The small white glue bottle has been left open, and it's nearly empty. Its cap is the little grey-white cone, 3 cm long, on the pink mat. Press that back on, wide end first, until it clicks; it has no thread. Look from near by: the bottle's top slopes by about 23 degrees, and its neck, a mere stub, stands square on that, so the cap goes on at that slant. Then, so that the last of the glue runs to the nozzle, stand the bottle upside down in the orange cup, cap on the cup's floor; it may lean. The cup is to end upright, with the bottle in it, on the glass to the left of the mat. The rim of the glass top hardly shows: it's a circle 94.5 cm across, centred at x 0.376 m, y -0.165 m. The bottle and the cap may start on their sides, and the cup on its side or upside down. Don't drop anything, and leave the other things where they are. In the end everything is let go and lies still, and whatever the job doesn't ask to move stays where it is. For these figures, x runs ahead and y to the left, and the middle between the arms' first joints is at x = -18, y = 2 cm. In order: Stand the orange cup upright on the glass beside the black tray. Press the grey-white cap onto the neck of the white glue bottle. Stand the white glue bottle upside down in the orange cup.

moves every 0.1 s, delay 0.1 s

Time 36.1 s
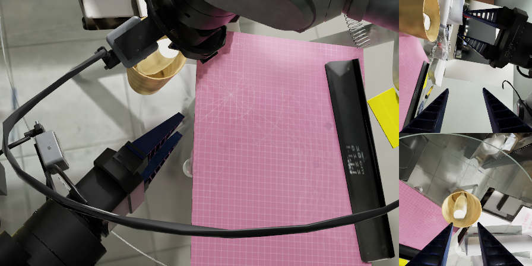C572 R531682323487599504438489577042e591594283 L536676292565501576485402514059e439635221

R499488500
R499495500
hold
hold
hold
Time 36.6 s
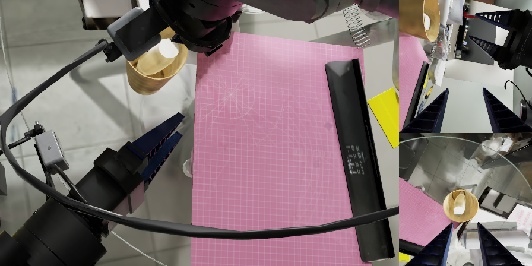C572 R531678323487599504437488577042e591591283 L536676292565501576485402514059e439635221

hold
hold
hold
hold
hold
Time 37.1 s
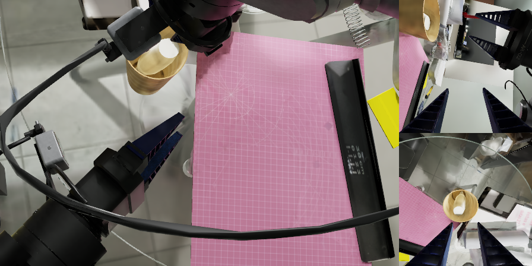C572 R531677323487599504437488577042e591591283 L536676292565501576485402514059e439635221

hold
hold
hold
hold
hold
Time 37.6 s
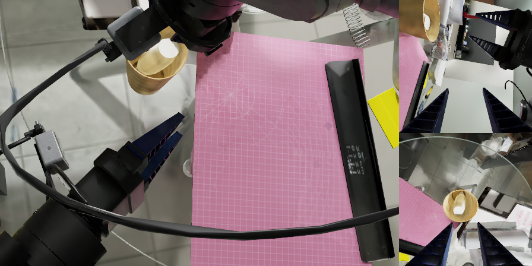C572 R531677323487599504437488577042e591591283 L536676292565501576485402514059e439635221

done
